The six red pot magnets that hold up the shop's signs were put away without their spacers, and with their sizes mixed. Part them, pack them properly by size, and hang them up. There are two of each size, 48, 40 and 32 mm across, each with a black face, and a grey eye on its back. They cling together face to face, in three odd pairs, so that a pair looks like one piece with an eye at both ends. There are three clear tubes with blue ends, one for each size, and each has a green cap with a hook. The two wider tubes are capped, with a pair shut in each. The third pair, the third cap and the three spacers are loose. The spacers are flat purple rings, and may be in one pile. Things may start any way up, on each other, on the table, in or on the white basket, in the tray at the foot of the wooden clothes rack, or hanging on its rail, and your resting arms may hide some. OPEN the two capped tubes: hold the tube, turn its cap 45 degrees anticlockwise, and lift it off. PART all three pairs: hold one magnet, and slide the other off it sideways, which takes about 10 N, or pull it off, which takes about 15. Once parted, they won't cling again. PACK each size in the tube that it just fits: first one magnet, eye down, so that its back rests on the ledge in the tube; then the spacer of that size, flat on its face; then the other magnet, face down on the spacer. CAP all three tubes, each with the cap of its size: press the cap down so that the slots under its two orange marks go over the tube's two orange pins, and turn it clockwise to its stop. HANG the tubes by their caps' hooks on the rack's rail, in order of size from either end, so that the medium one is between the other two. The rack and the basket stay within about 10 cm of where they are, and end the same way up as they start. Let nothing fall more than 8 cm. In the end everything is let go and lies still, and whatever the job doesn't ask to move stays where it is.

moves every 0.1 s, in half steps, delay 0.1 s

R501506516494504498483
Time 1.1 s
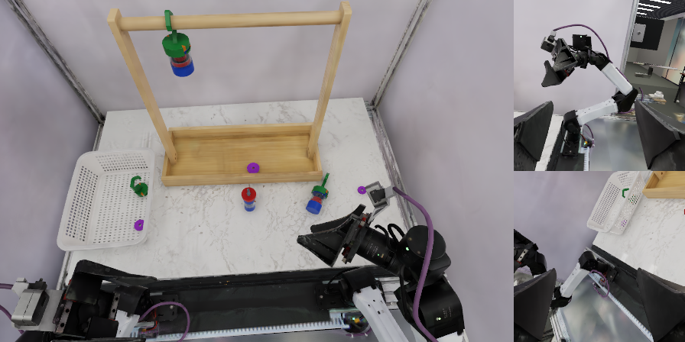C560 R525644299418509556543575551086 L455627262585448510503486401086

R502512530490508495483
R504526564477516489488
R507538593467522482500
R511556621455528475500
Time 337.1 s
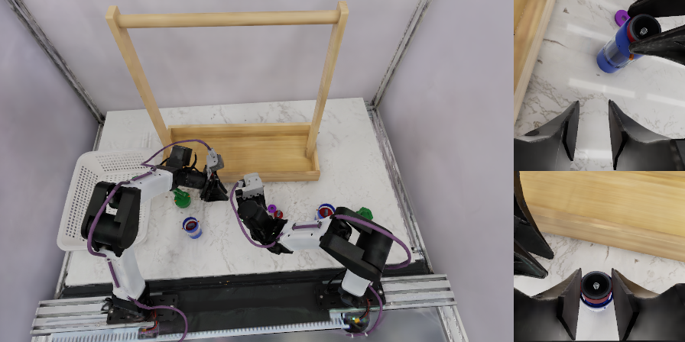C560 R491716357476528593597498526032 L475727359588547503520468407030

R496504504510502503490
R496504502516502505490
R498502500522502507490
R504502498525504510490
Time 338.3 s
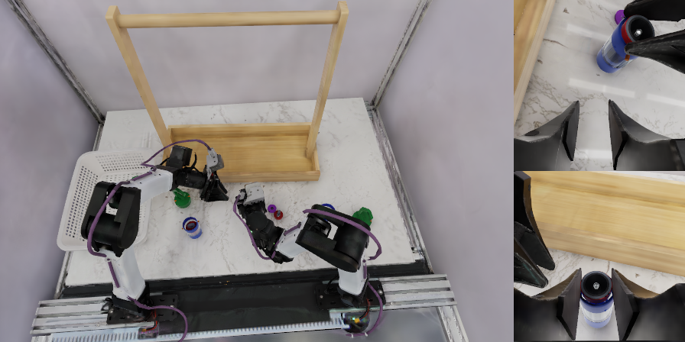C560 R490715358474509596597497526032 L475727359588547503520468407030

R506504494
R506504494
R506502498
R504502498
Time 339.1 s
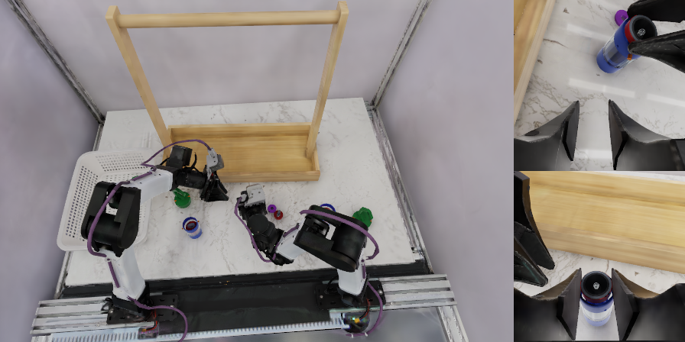C560 R491715357476507597597498524032 L475727359588547503520468407030

hold
R500500500500500500514
R500496500500500500505
R500490500500500500506
R498484500
R496474500500498500508
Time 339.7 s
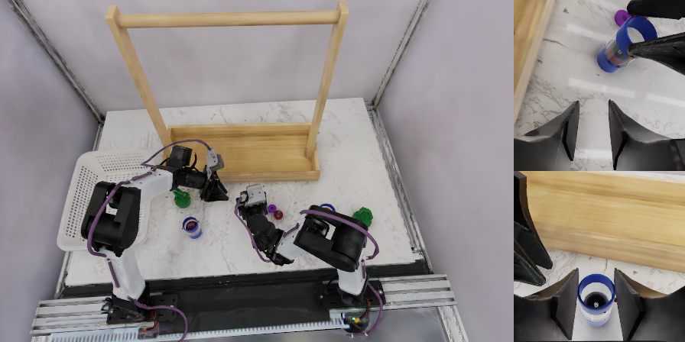C560 R491716357476507597597498524038 L475727359588547503520468407030

R496466500500498500508
R496468500502498502506
R492456504506498508500
R490456503505498512500
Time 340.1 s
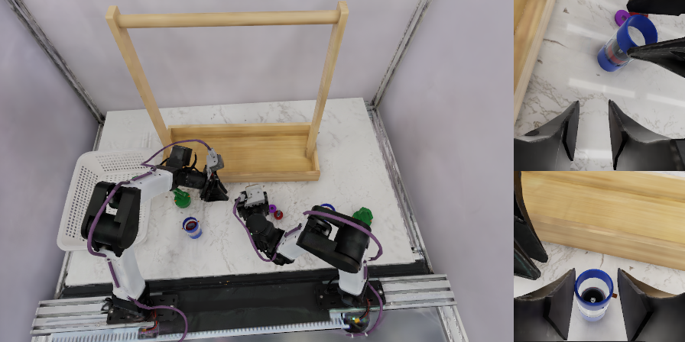C560 R492717356477511597597494524045 L475727359588547503520468407030

R490456503507498512500
R490456503507498512500
R490456503507498512500
R490456503507498512500
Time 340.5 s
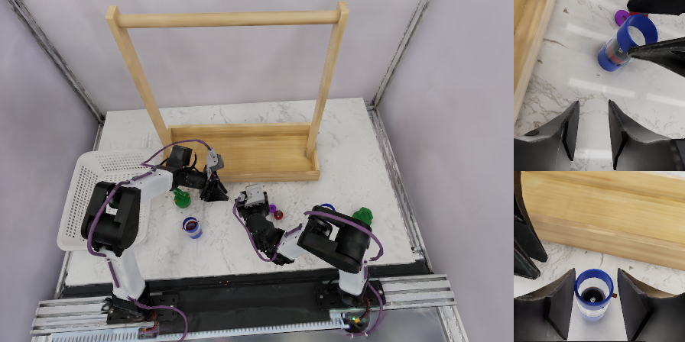C560 R492717356477512597597493524045 L475727359588547503520468407030

R488458503507498512500
R488466505505498512500
R490478503504498508500
R490486503504498508500
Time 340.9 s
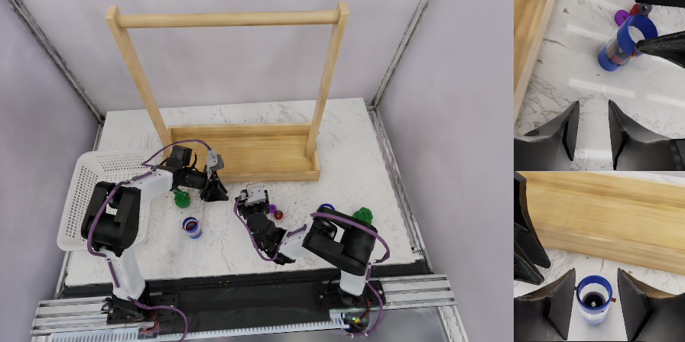C560 R492713356477509597597495524045 L475727359588547503520468407030

R490486503504498506500
R490488503504498506500
R492492504
R494494504
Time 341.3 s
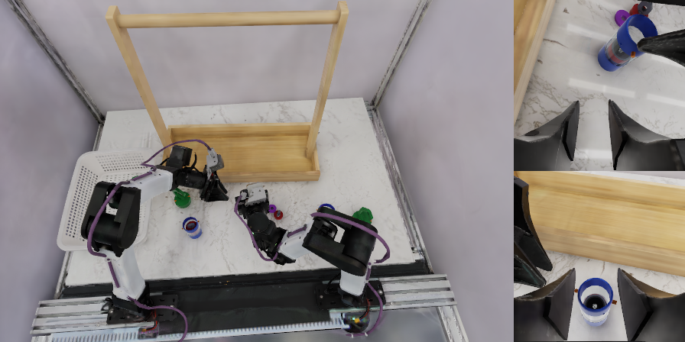C560 R492712356477508597597497524045 L475727359588547503520468407030

R496498502
hold
R500504500
R500506500
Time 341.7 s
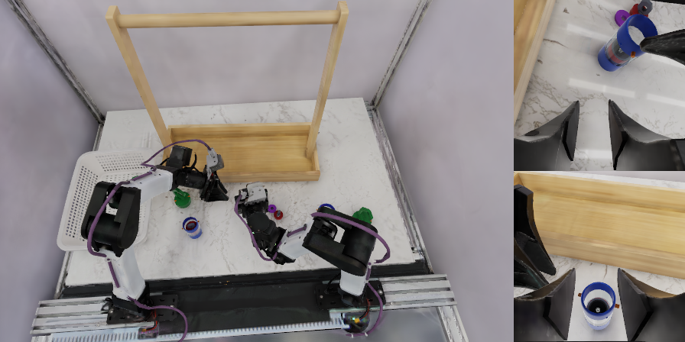C560 R491711357476507597597498524045 L475727359588547503520468407030

R500506500
R500506500
R500506500
R500506500
R500506500
R500506500
R506502492496500496500
R513498485494500494500
R529492478491496489500
R544482471487492489500
R558486467477484487500
R568506468467480482500
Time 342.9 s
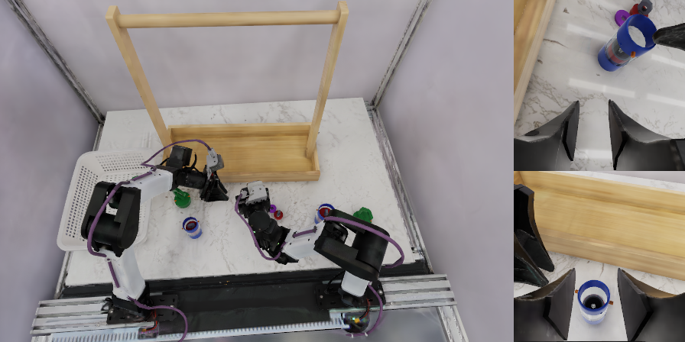C560 R493706354472510596596496528045 L475727359588547503520468407030

R566540472455474473500
R564568472446468467500
R560594463434462460500
R557600455428456460500
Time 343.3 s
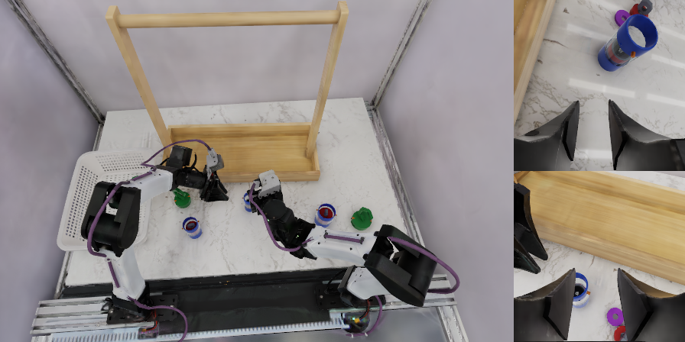C560 R502706354463528589591493540045 L475727359588547503520468407030

R547588457428454464500
R541576456432454470500
R532576462441458475500
R528584464449464477500
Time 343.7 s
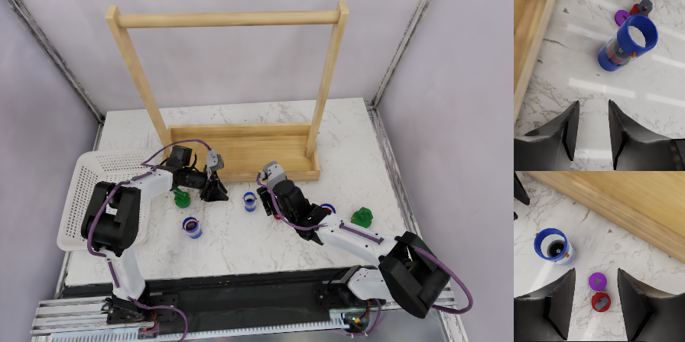C560 R510714352456557569583496556045 L475727359588547503520468407030

R522590465461472482500
R518586469473482486500
R514562473484488491500
R514554473490494495500
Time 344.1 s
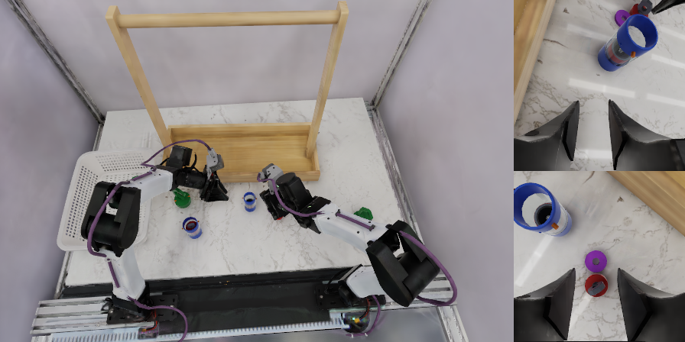C560 R512725349455571554576499565045 L475727359588547503520468407030

R515542477494498496500
R513534481494500498500
R511522487
R511518489
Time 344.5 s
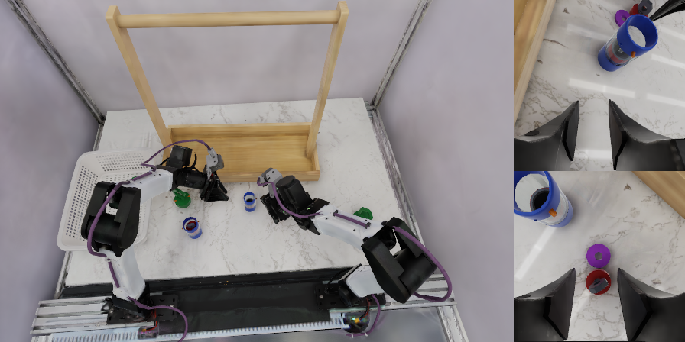C560 R512728348455572553575499566045 L475727359588547503520468407030

R511518487
R511520487
R511518489
R506510492
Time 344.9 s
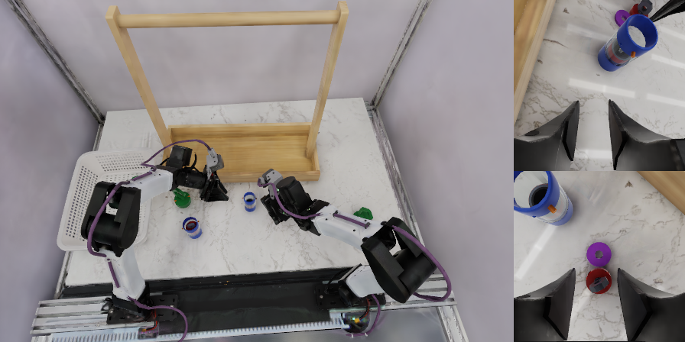C560 R513730347455573552575500566045 L475727359588547503520468407030

R504504498
hold
hold
hold
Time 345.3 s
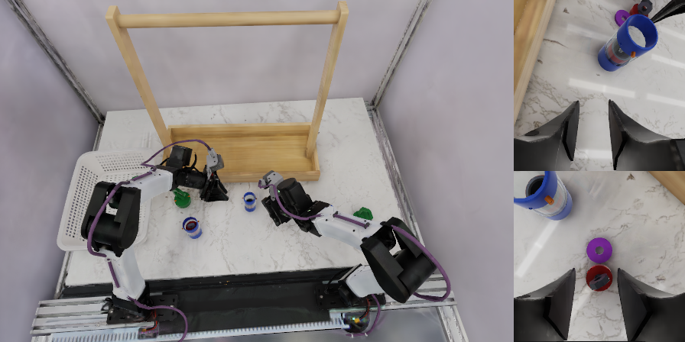C560 R514731346455573551575500566045 L475727359588547503520468407030

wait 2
R496500508
R491502517502500500500
R482510529
R474512541
R471510542506498502500
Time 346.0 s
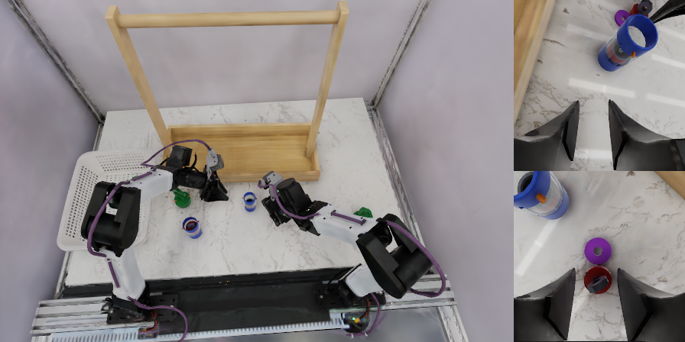C560 R514735347457576549576500565045 L475727359588547503520468407030

R469500546510498505500
R474492539510498507500
R483498525506498504500
R489502515
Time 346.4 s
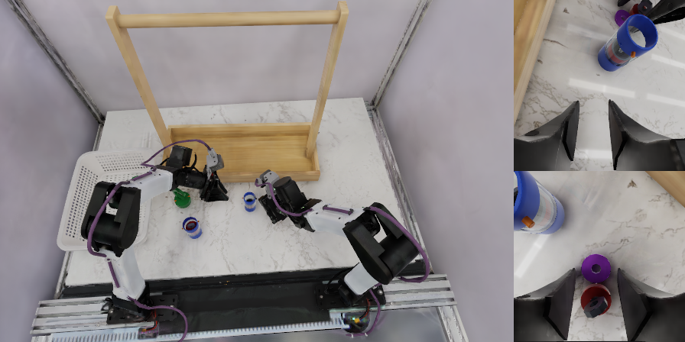C560 R511737351455573552575500566045 L475727359588547503520468407030

R493504510
R496504506
R498504504
R498504502
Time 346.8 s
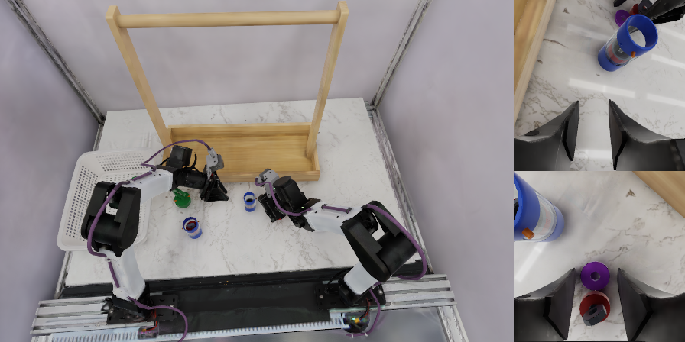C560 R510737352454572552575500566045 L475727359588547503520468407030

R498504502
R498504502
R498504500
R500504498
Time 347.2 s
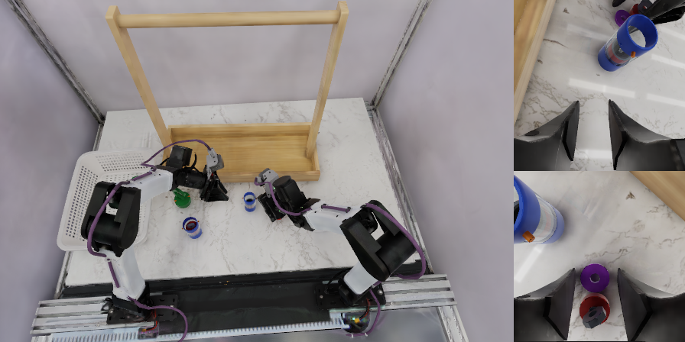C560 R510737353454572553575500566045 L475727359588547503520468407030

R502504496
R502504496
R502504496
R502504494
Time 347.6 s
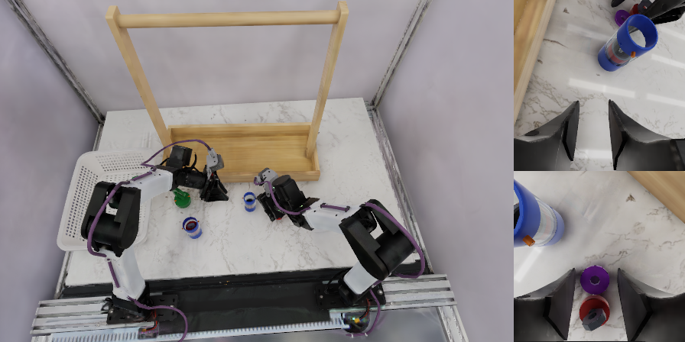C560 R510737353454572552575500566045 L475727359588547503520468407030

R502504494
R502504496
R502502492
R501500490
R501500490
R503502490
R504502492498500498460
R504502494498500498460
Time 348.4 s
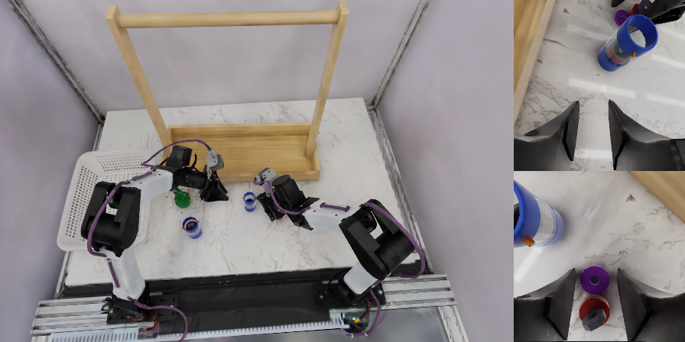C560 R510737353454572552575499566034 L475727359588547503520468407030

R504502492498500498466
R502502492498500498471
R502502492498500498471
R504502492498500498471
R504502494
R502502494
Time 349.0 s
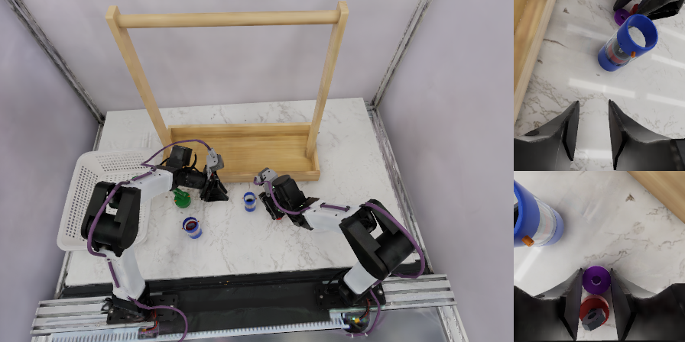C560 R510737353455572552575499566030 L475727359588547503520468407030

R502502494
R502502496
R502502496
hold
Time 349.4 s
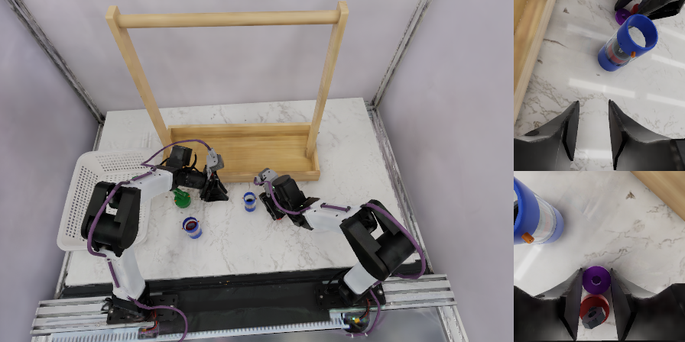C560 R510737352455573552575499566030 L475727359588547503520468407030

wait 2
R500498496498500498490
R502496494
R502482492494500496490
R500466496494500496490
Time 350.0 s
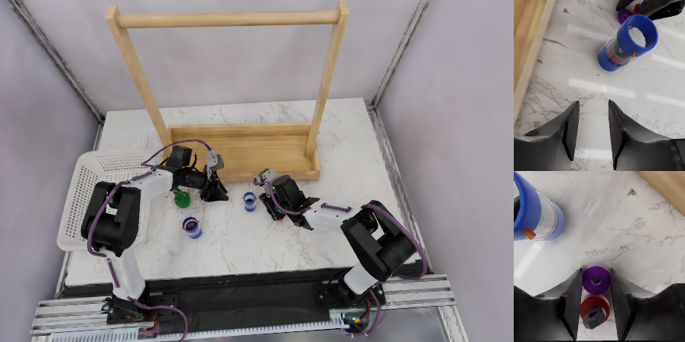C560 R511737351456574550575500567030 L475727359588547503520468407030

R494434504
R483404515502502502490
R458374532510504509490
R437356546517504513490
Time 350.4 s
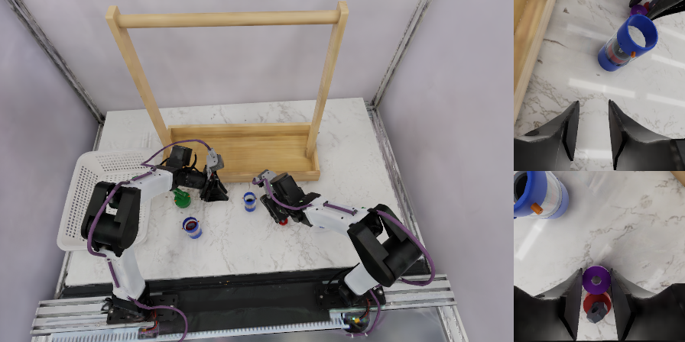C560 R512731348460581543574501567030 L475727359588547503520468407030

R419370549519504515490
R411392547519506513490
R413426541517506513490
R418454539515506513490
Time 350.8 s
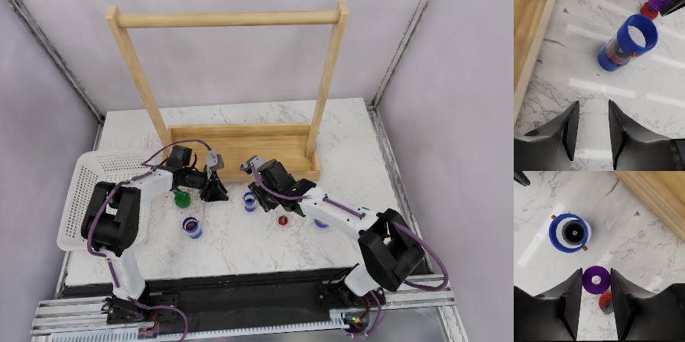C560 R500716351457578546573499568030 L475727359588547503520468407030

R434476538513506511490
R444480539513506513490
R451476541515506515490
R453474541517504517490
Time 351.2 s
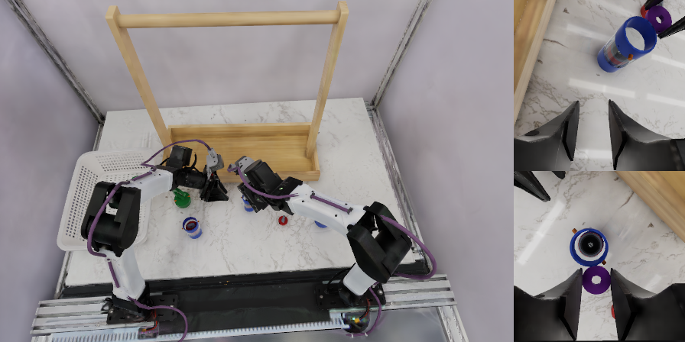C560 R496719350460580544573499568030 L475727359588547503520468407030

R457466544519504517490
R457464544519504519490
R457462546519504519490
R457460546519504519490
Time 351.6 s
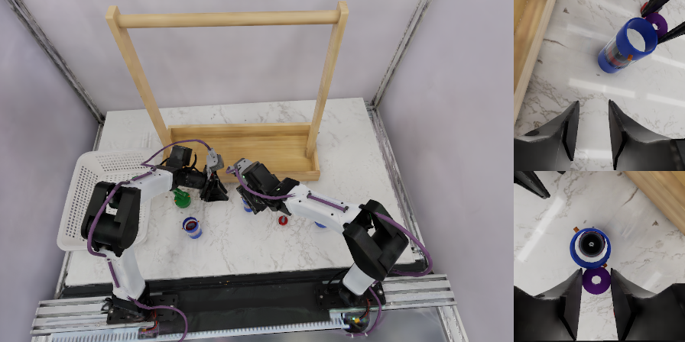C560 R496721349461581544573499568030 L475727359588547503520468407030

R459458546521504519490
R457456546521504519490
R459456546521504521490
R457456546521504521490
